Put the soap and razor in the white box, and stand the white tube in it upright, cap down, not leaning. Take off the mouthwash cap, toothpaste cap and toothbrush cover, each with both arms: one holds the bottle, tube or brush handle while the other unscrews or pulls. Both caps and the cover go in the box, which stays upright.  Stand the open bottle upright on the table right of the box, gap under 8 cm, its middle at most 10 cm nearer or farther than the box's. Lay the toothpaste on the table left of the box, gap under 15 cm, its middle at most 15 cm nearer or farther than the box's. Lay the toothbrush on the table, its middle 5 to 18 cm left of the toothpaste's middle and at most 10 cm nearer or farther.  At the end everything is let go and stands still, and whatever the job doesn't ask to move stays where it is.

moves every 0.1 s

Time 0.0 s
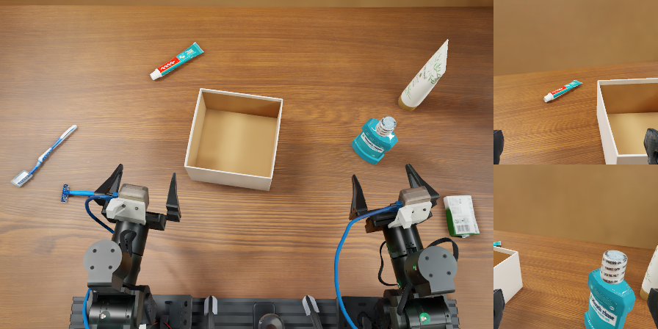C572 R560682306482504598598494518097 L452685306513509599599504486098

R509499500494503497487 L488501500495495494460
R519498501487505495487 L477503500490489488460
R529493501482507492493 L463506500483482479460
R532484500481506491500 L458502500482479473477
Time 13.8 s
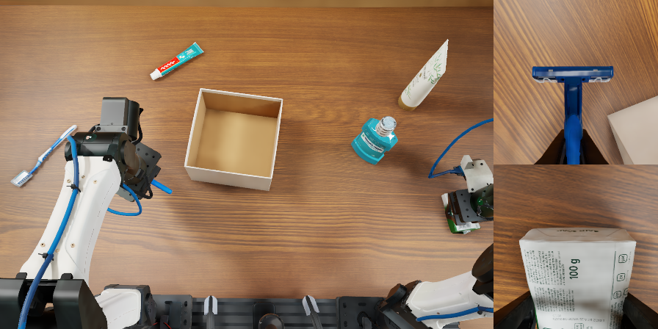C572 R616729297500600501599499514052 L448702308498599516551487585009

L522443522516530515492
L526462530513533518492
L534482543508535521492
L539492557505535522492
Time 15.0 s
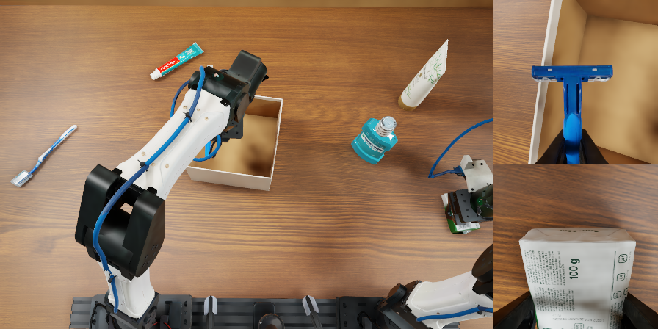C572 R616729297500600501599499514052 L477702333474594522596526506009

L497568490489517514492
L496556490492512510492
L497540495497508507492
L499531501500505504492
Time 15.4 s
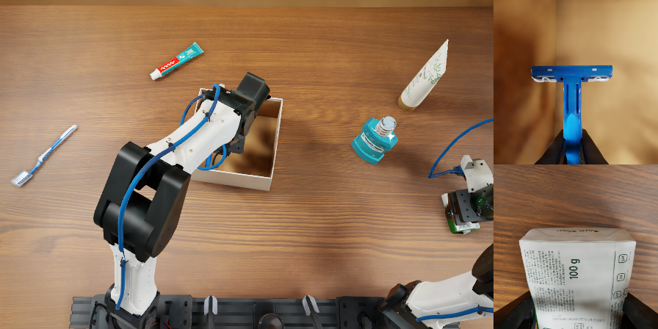C572 R616729297500600501599499514052 L477722333470593520595532494009

L498520499500504504492
L496513494498503505492
L496509492497503505492
L496508493497503505492
L496508493497503505492
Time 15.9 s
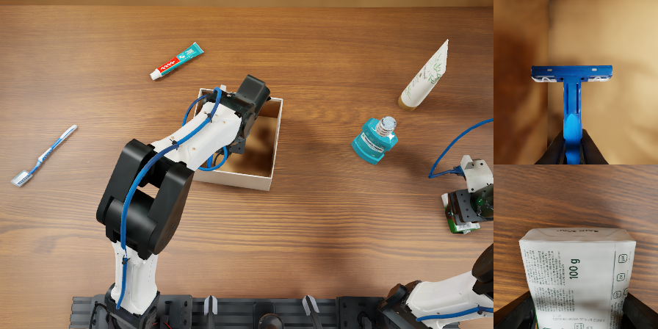C572 R616729297500600501599499514052 L477725334470593521594532493009

L497508493497503505492
L497507493498503504492
L498504495499502503492
L500501497
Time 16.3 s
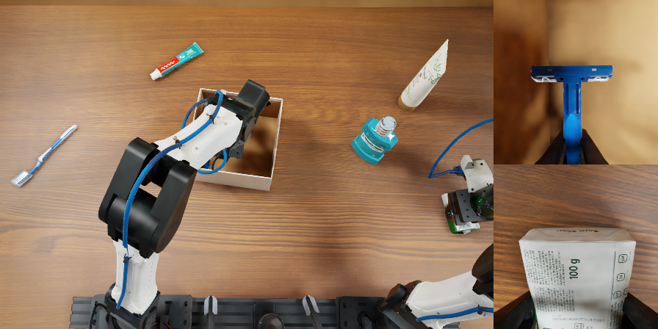C572 R616729297500600501599499514052 L476727332467592520593536491009

hold
hold
hold
hold
hold
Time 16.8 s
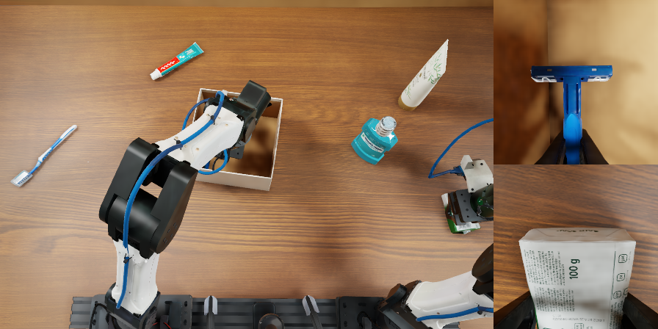C572 R616729297500600501599499514052 L476727332466592520593536491009

L501500501500500499514
L501500501500500499514
L501499500500500499511
hold
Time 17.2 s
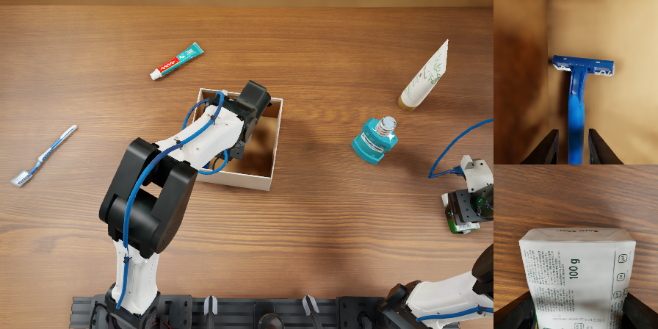C572 R616729297500600501599499514052 L476727332466592520593536491021

hold
hold
R504476504503500498490 L504477506503500498500
R508452509505499495490 L507455511506500496500
R503426513509496492490 L506435513506501495500
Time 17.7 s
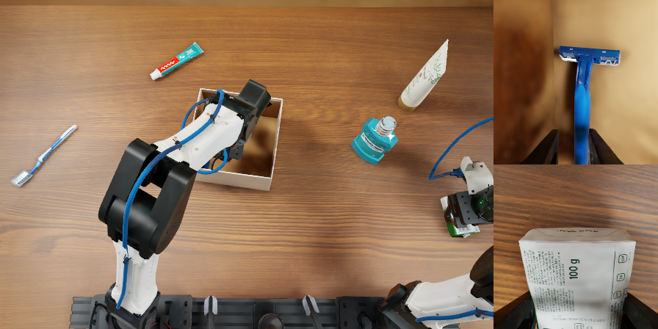C572 R615724295498600498599502514052 L476723331465592518592537489021

R503407522515494487490 L506420517507502492500
R487406524517492487490 L501418517505505491500
R471413526517491488490 L496423517503507490500
R453428529516492493490 L489440523500511489500
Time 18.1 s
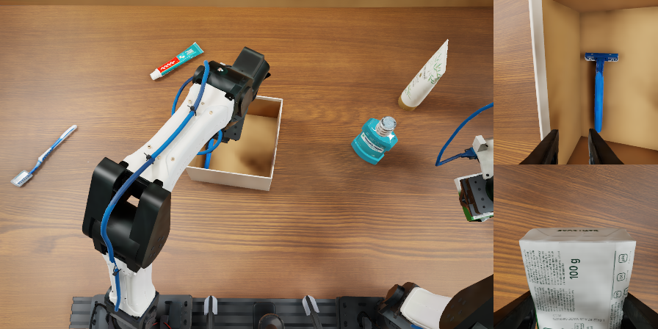C572 R608698300509599511597489523052 L476701335472594520594531484021

R442437531516495496490 L485455528498514488500
R434450533515497499490 L480475534496519488500
R429457533514498502490 L477492540495522488500
R426466532511498504490 L470509545495525488500
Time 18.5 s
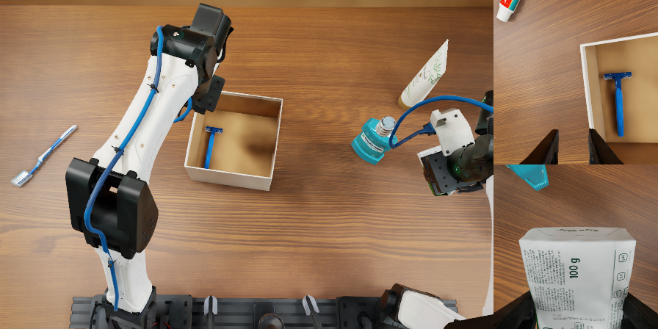C572 R585686310507597522593486534052 L467693346485597520593521470021

R425472532508497505490 L465514547498526488500
R425475532505494504490 L461506550503527488500
R425477531503492503490 L459498550506527488500
R424474530504488500490 L461495550509527489524
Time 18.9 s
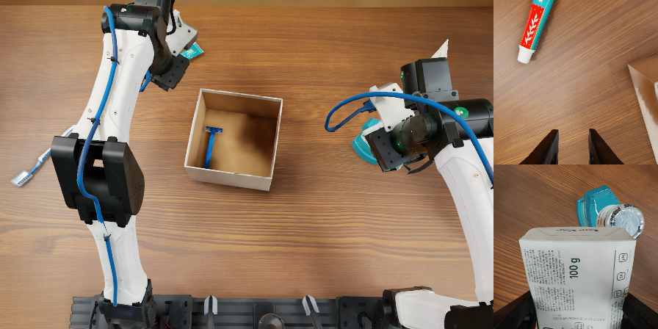C572 R560681320501597524588488546052 L452697361499598522586512451028

R424470529506485499490 L463496548510527490524
R424469528506480497490 L474499544511527491512
R425468527506477496490 L484502541512526492500
R424472528506473494490 L495517527509523492500
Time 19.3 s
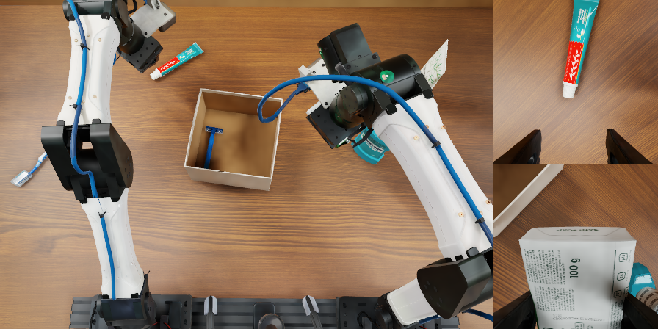C572 R534675330499597524574484566052 L443699376512595530573512433045

R423475528506469493490 L500529516507521493500
R428491526505467492490 L508529513506517494500
R432506524505466491490 L513527513506513495500
R449536515501468490490 L511515510504508496500
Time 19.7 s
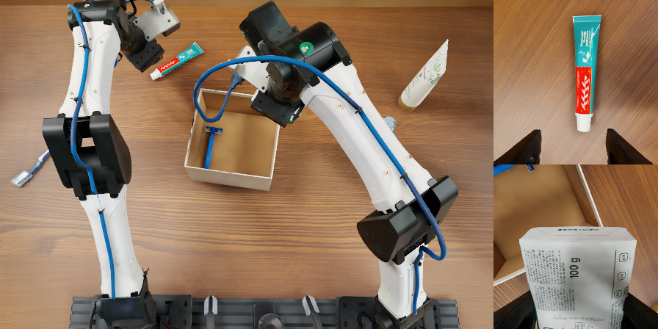C572 R510678339499597525546478586052 L444707382520591537563517424045

R462559508497470488490 L508509502500505496500
R475564503496476490490 L505506499499503497500
R483566500496480491490 L504504500499502497500
R489565497496484493490 L504504500499502497500
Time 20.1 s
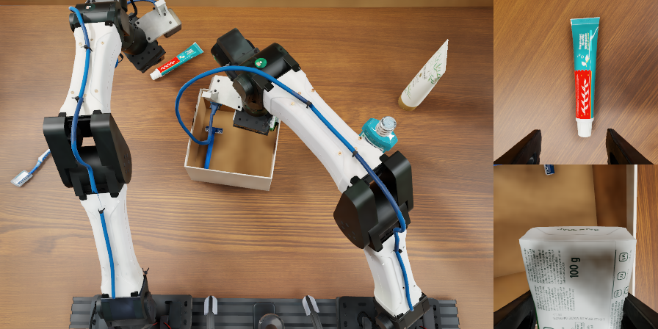C572 R502701342502598521523479595052 L444708382521591537561517423045

R493565496497487494490 L504504500499502497500
R495558494497490496490 L503502500500501497500
R496550493498493497490 L501498501
R495534498501496499490 L500497502
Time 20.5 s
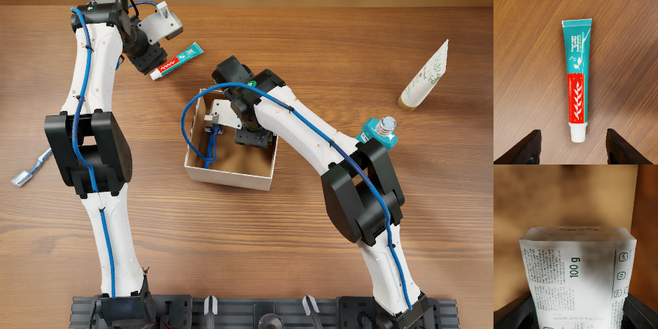C572 R502721341504598518515481597052 L446709382524591535560514421045

R493522504503498502490 L500497502
R494510503502498502490 L499497502
R496504500 L499497502
R496500499 L499497502
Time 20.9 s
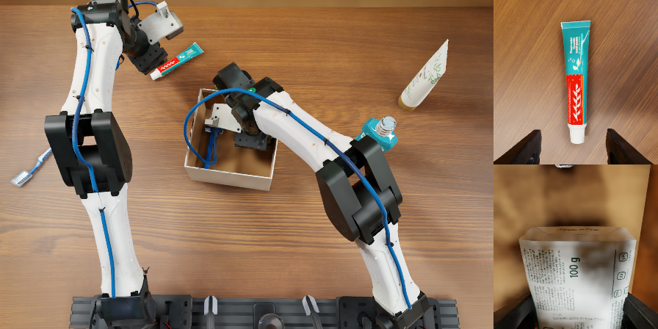C572 R501725342503598520514480597052 L446709382525590535560514421045

R495500499 L499497501
R495500499 L499498501
R495500499 L499498501
R496500499
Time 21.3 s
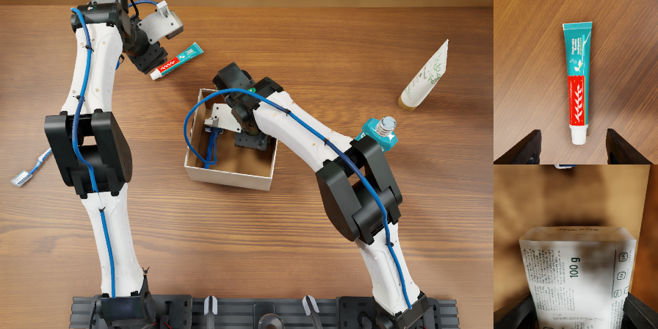C572 R501725342503598520514480597052 L446709382525590536560515421045

R497500499
R497500499
R497500499
R498499499
R498499499 L499498500
R498499500
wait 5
R499499501501500500514
R499499501501500500514
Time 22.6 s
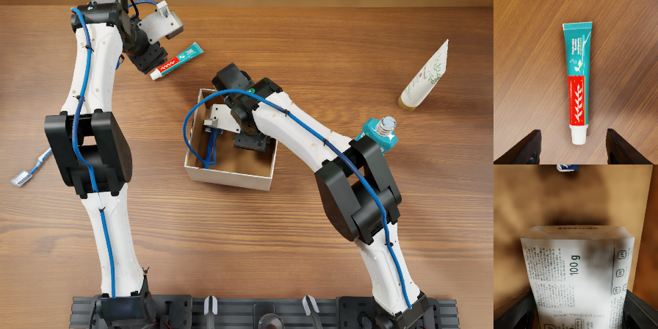C572 R501725342503598520514480597060 L446709382525590536560515421045

R499499501501500500510
hold
hold
hold
R497475504502500502500 L506517500498500500500
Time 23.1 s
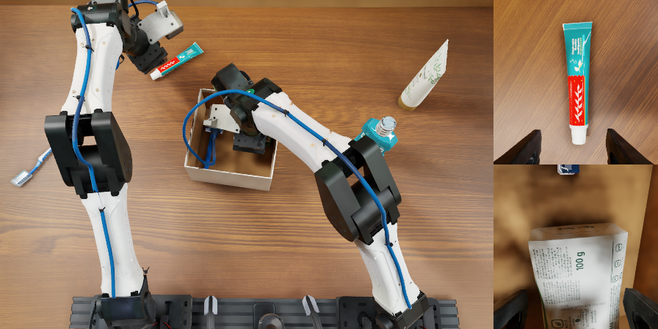C572 R500725342502598521513479597065 L446709383525590536560515421045

R494451507505500504500 L512534500497499500500
R495442500511505507500 L518549510498500500500
R497441491518510511500 L523562514496500500500
R496443482524517518500 L520562512494499500500
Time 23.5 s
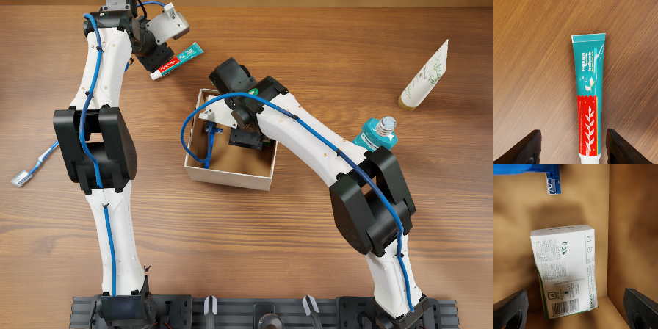C572 R497712342494594533519468593065 L449718388524589539560518422045

R495450478527522523500 L512555508494498500500
R494455475524525528500 L504532505497497500500
R494457473521526531500 L501516504
R491450474519525535485 L502511502
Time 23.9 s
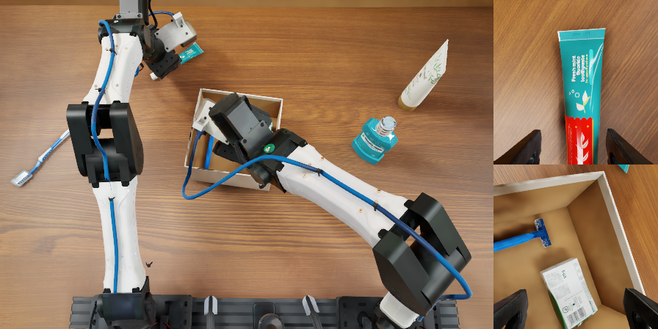C572 R489696335475574562548453575061 L450726389524590537560516422045

R489444474517524538485 L503512501
R489445477515523541493 L503511501
R491451480513521543500 L503512500
R498465484509518540500 L503513499
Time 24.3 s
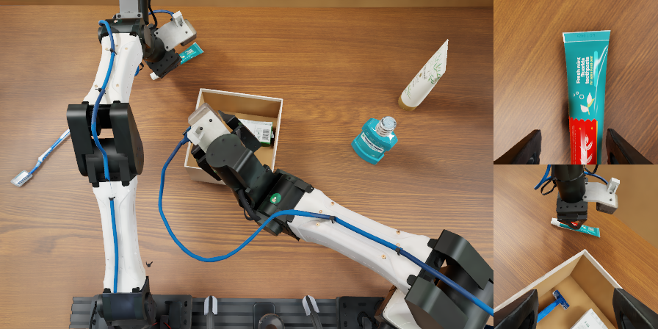C572 R480677328458542581577469556051 L450727390523589538561517423045

R503476488506516537500 L503512498
R506489495503513529500 L503508498
R505496499501511522500 L503503499
R507503501499508512500 L502499500
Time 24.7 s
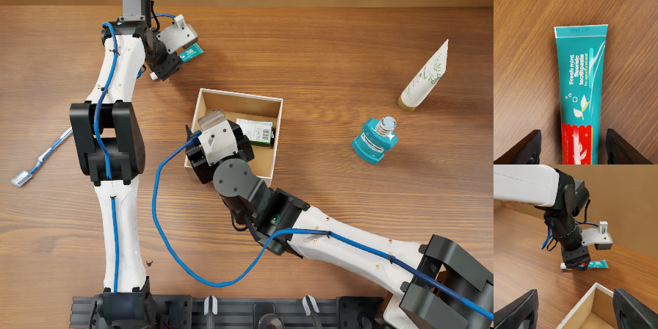C572 R478670326456521587588493546051 L451729390523590537562515423045

R508511501497506505500
R509513500497504501500
R507510500498503501500
R507509500498503500500
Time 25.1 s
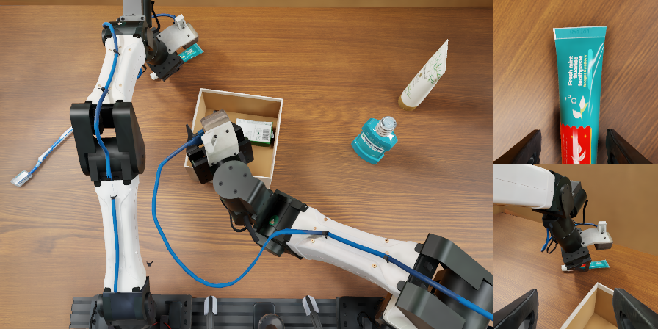C572 R478670326457520588589496545051 L451729390523590537562515423045

R507509500498503500500
R506507500
R504505500
R502502500
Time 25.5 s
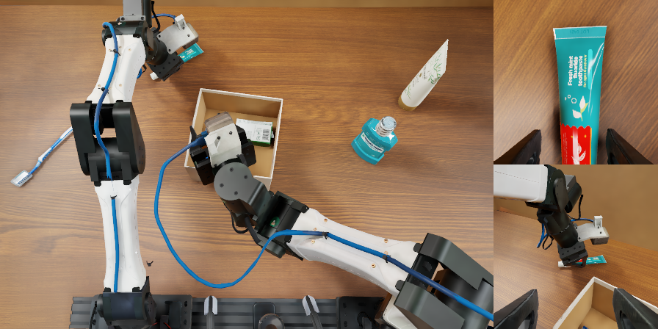C572 R480672326459522589590497543051 L451729390523590537562515423045

hold
hold
hold
L500501500500500500489
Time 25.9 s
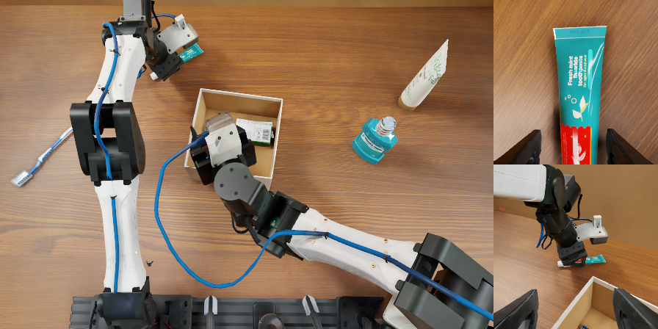C572 R480673326459522589591497542051 L451729390523590537562515423043

L500502500500500500489
L500502500500500500475
L500503500500500500481
L500502500500500500491
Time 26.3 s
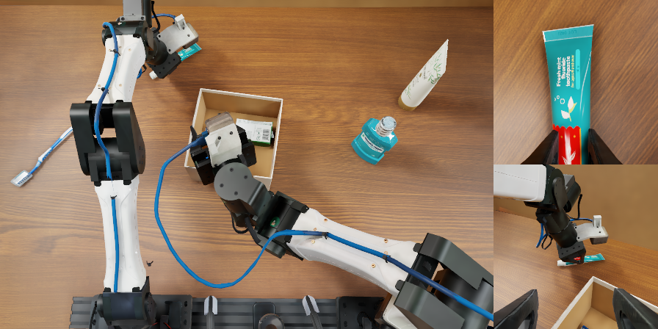C572 R480673326459522589591497542051 L451729390523590537562515423020

L500503500
L500502500
L500503500
L500503499500500500507
L500503499
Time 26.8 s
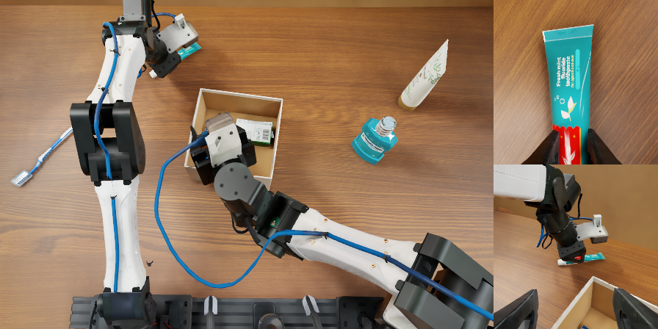C572 R480673326459522589591497542051 L451729390523590538562516423020

L500504497
L500504497
L500504497
L500502498
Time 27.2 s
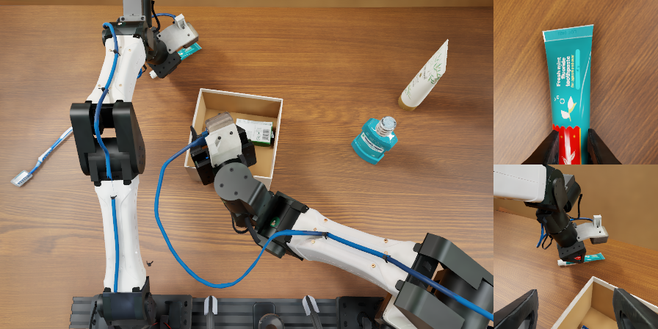C572 R480673326459522589591497542051 L451729390523590537562516423020

L500502498
L500502498
L500502498
L500502498
L500502498
L500502498
L500501498
L500501498499500500515
L500501498499500500515
L500500499499500500508
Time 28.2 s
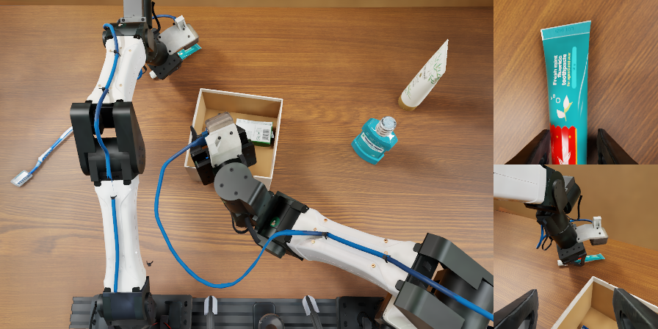C572 R480673326459522589591497542051 L451730390523590537562516423033

hold
L500498501
L500498501
L500499504
L499501508
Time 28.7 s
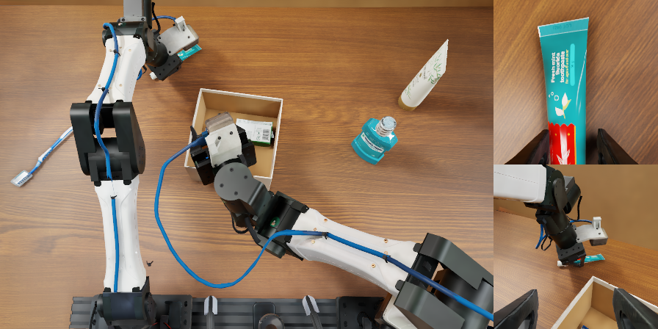C572 R480673326459522589591497542051 L451730389523591535562514422033

L499501509
L499501508
L499501506
L499501505
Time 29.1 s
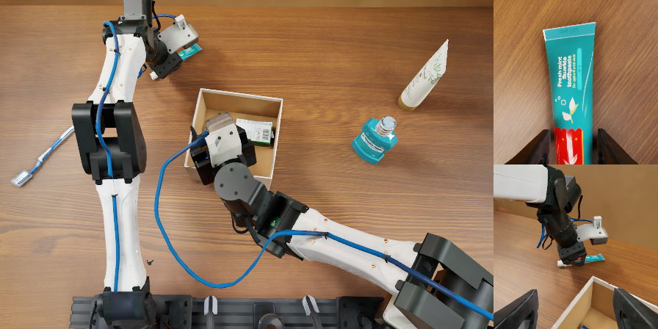C572 R480673326459522589591497542051 L451730390523591535562514422033

L499501505
L499501505
L499501504502500500482
L499501503501500500482
